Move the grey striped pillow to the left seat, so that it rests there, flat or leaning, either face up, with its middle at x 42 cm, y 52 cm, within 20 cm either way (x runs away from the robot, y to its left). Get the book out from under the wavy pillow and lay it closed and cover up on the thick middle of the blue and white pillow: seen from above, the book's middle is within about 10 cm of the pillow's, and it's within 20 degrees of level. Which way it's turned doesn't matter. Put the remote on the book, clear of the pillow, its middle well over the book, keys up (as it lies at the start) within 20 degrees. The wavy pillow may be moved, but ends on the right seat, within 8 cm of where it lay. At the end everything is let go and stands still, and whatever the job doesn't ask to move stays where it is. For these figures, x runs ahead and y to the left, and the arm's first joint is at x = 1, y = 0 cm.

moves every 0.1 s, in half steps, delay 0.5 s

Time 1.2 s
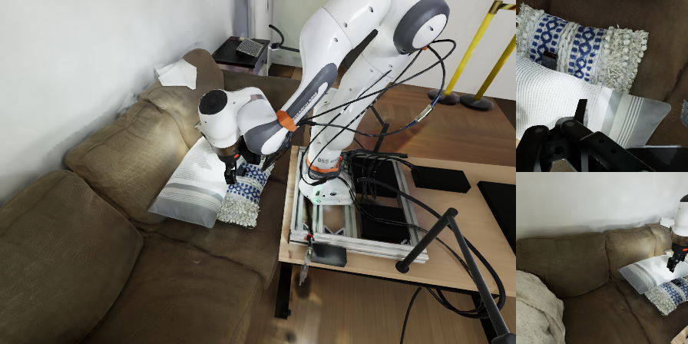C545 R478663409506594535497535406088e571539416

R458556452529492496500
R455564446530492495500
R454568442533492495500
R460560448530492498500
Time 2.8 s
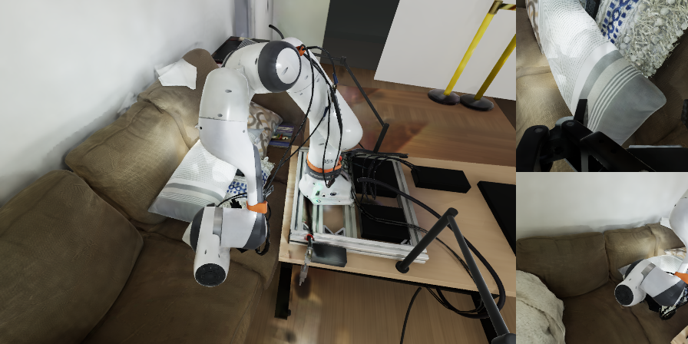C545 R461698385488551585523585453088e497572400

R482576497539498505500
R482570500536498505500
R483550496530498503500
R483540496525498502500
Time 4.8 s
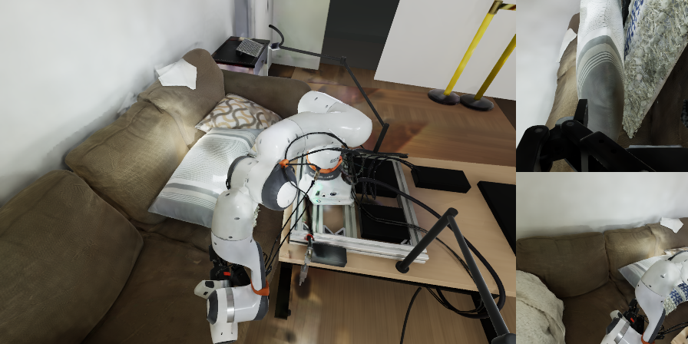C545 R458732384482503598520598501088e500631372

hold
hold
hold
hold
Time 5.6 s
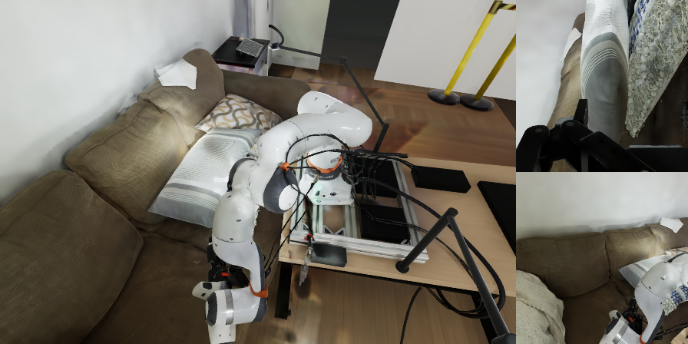C545 R456731384482500598521598503088e500633372

R493490559
R492488576
R491488584493500501500
R495488568491498502500
R498486576491498502500
R499484584491498502500
R503486567491498505500
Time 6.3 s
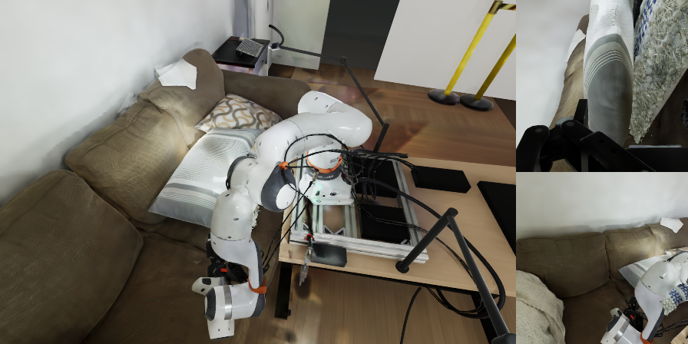C545 R454730390483497598522597506088e498632374

R504490563491498505500
R505492554490498504500
R505494551490498504500
R505496551490498504500
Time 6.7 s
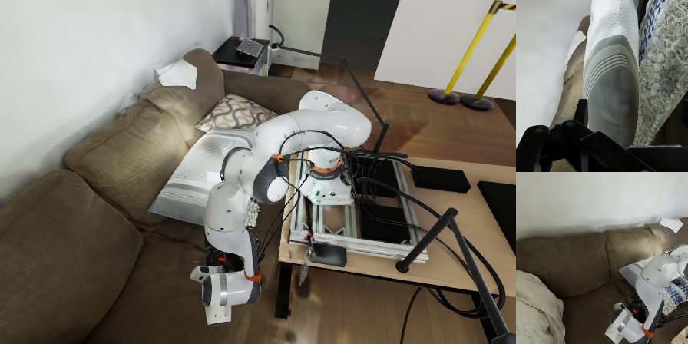C545 R452729400483497599522597507088e495627377

R506498540490500504500
R508498527490500504500
R509498516490500504460
R509500511491498505460
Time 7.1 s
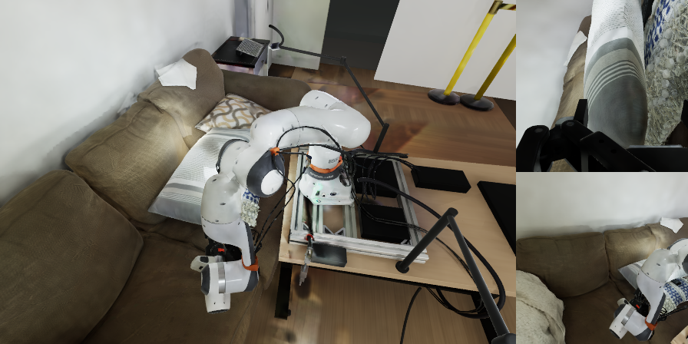C545 R451728408483497598522597507088e492623380

R511500509491498505460
R511502509491498505460
R511498509493500501460
R509498511496500501460
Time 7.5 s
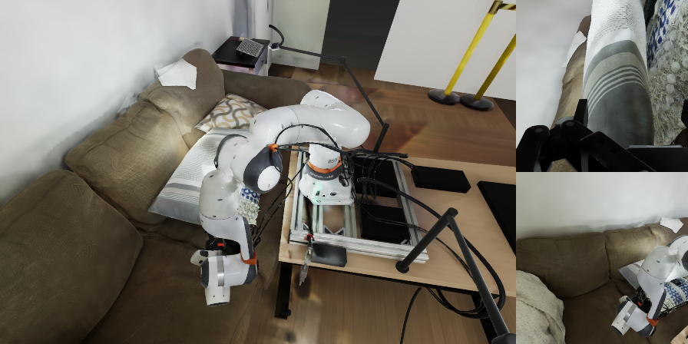C545 R450728412483497599522597507085e491621381

R508498509497500500460
R507502505499500498460
R506502500500500497469
R503502497502500499475
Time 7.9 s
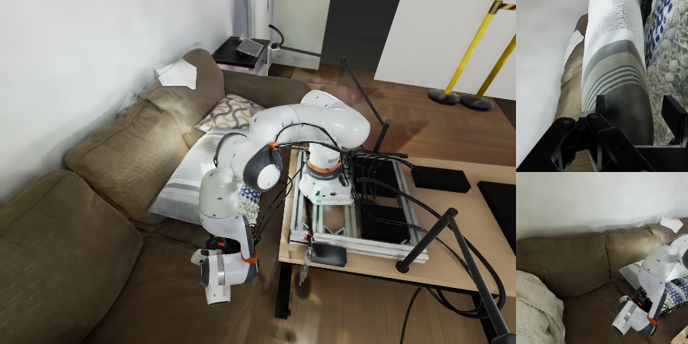C545 R451728412482500598520598504049e490620382

R502502499502502499476
R502504499502502499476
R502504499
R502504499
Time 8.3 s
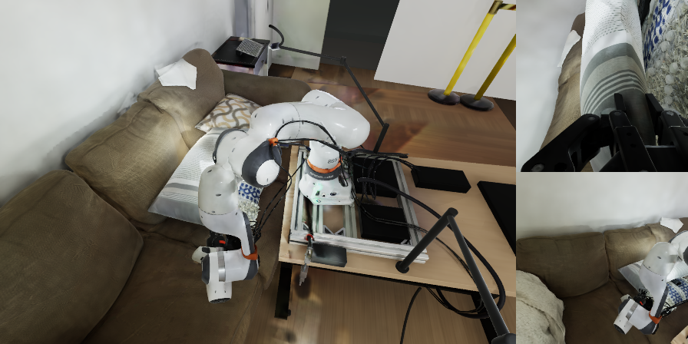C545 R451727413482501598520598503024e490617382

R502504499
R502504499
R502474499
R502444499
R502414499
R502386499
R502366499
R504356499
R504350502
R505346503
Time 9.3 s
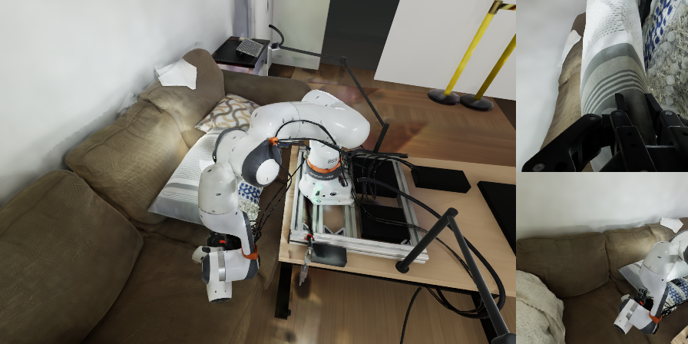C545 R451726413482501598520598502024e490614383

R507346508507498502490
R508346509508498501490
R508374512510498499490
R509402513510498499490
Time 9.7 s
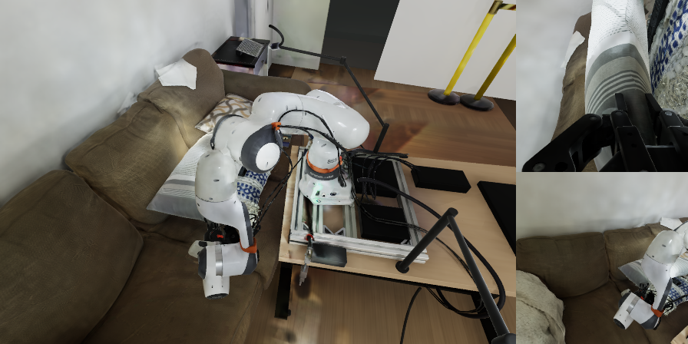C545 R451713412483504599521598500023e490603385

R509428516513500499490
R509444516513500499490
R506452513513500499490
R505452512511500501490
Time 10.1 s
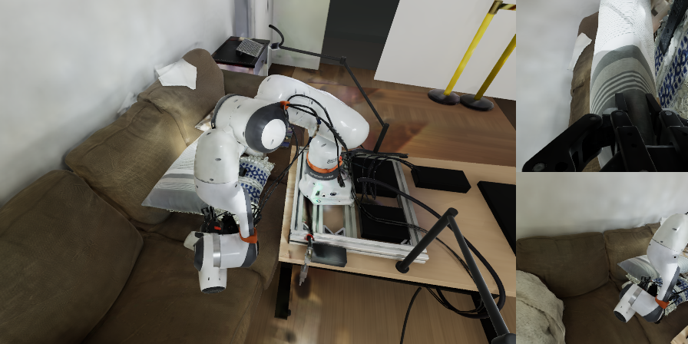C545 R450699411483506598520598498023e493591387

R502452509511500501490
R500458506510500502490
R500470503507500502490
R499486498
